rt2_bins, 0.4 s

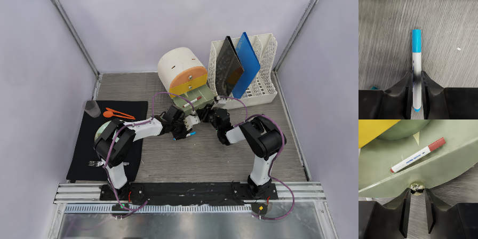R 406 -78 65, 87 42 -24, 27 -83 -49, 22. L 286 9 18, 18 -60 -78, -95 -31 2, 12. Camera -160 8 963, 50 3 -87, 0 -100 -3

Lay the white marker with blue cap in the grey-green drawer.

0 128 128 128 128 128 128 255 142 145 171 126 135 133 255
